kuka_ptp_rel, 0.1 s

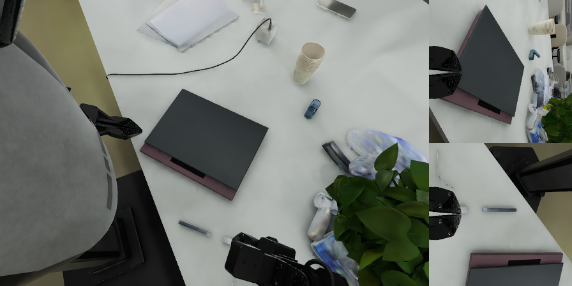R joints -91 -64 129 -106 -5 -22 47, 258 -192 78, -29 43 -86, 67 73 14, 0. L joints 72 21 -3 -109 2 -33 -2, 115 197 59, 84 -34 -42, -37 -93 -1, 0. Camera 205 -188 706, 15 37 -92, 93 -37 0

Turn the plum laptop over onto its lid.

L: PTP_REL {A1 -0.28, A2 0.01, A3 0.00, A4 0.70, A5 0.13, A6 -0.47, A7 -0.12}
